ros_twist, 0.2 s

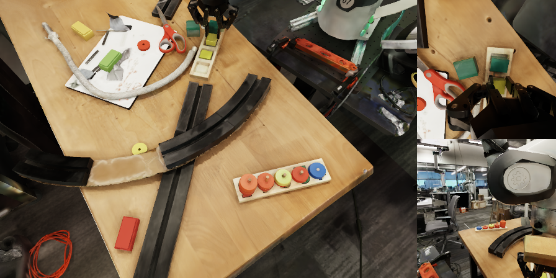R 327 -230 32, -1 0 -100, -54 84 1, 27. Camera 781 219 606, -31 -33 -89, -71 70 -1

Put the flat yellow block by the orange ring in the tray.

twist: {linear: {x: 0.002, y: -0.001, z: -0.001}, angular: {x: 0.00, y: 0.00, z: 0.00}}
gripper: {position: 0.000}
